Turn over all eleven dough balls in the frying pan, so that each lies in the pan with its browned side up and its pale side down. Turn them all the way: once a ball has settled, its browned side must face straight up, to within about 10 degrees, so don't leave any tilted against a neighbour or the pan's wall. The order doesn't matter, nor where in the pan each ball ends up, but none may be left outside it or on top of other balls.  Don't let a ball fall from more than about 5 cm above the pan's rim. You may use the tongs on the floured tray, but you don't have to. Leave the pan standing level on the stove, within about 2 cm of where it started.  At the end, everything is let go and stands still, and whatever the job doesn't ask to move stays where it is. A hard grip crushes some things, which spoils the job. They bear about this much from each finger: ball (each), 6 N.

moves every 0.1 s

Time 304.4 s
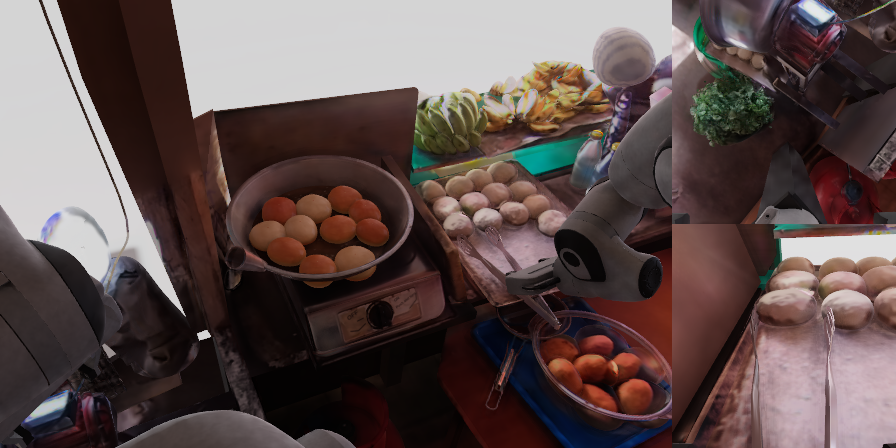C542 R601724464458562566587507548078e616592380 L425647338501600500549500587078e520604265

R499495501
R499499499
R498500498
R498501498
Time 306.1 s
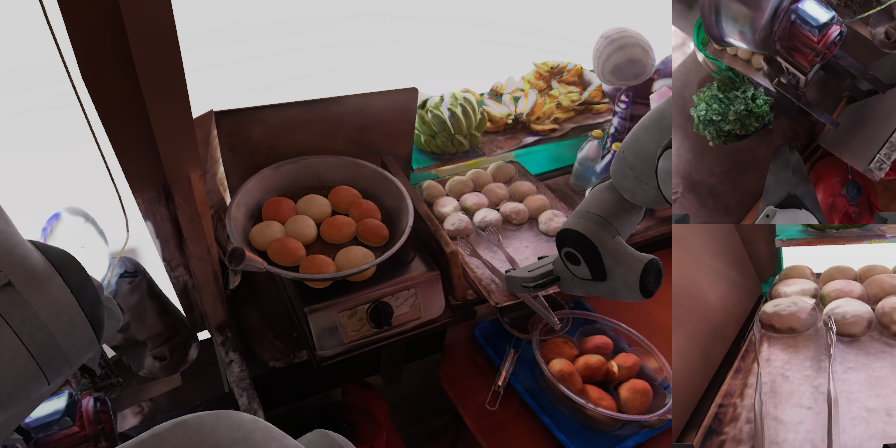C542 R600723464457561567587507549078e616592379 L425647338501600500549500587078e520604265

R497518511
R497519513
R497520514
R496520514498502499500
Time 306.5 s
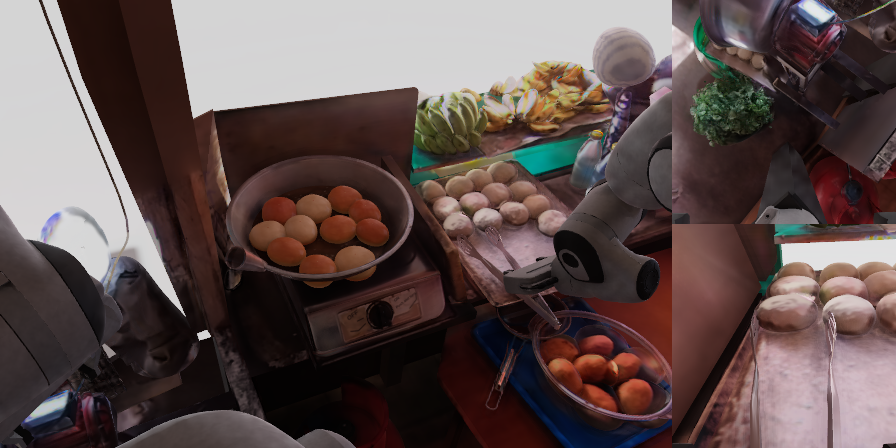C542 R600725465458561567587507549078e614593381 L425647338501600500549500587078e520604265

R496520514
R495520514
R494520514
R493520513
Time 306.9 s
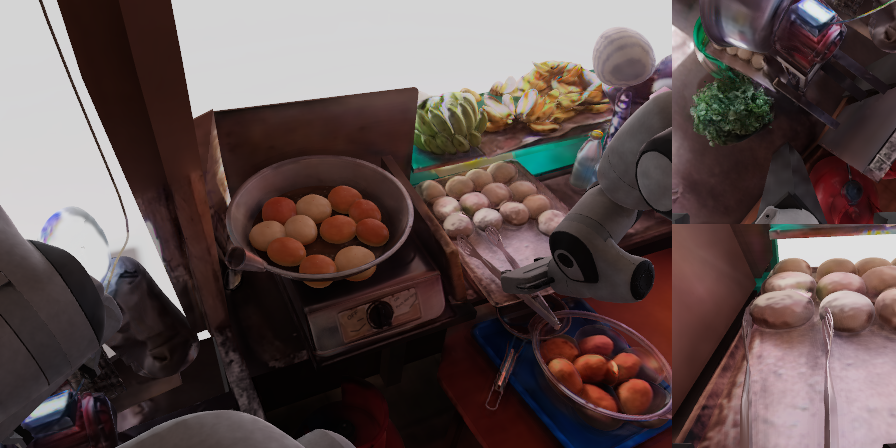C542 R600728467458561567588507548078e613595384 L425647338501600500549500587078e520604265

R493520513
R493520513
R493519512
R493518512
